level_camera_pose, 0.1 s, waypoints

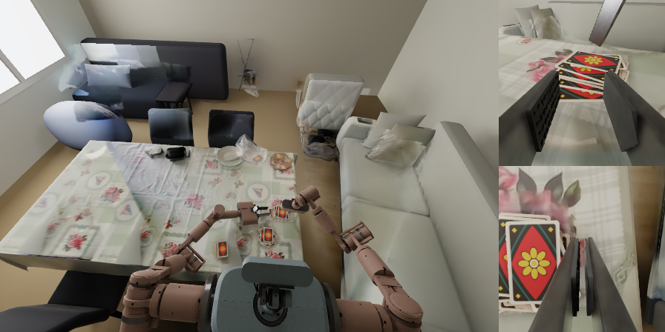R 280 1163 645, 6 94 35, 98 1 -18, 3. L 128 1164 639, 94 25 24, 25 -1 -97, 36. Camera 1199, 1 75 66, 100 -1 0
R570791411506594535598501482003 L532791410594525524525499403036

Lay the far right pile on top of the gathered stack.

R570791411506594535598501482005 L532791410594526523524499403036
